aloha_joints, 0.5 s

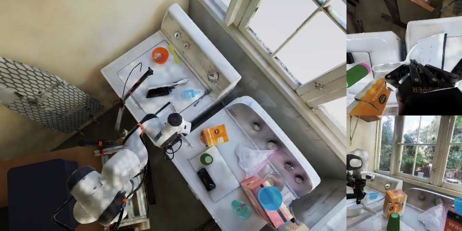R joints 2 -5 35 -144 2 139 14, 360 273 107, -1 -2 -100, -36 93 -2, 4. Camera 320 123 1345, 4 19 -98, 98 -20 1
[0.042, -0.090, 0.611, -2.515, 0.042, 2.425, 0.245, 0.05]

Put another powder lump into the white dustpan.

[0.042, -0.061, 0.617, -2.497, 0.023, 2.426, 0.274, 0.00]
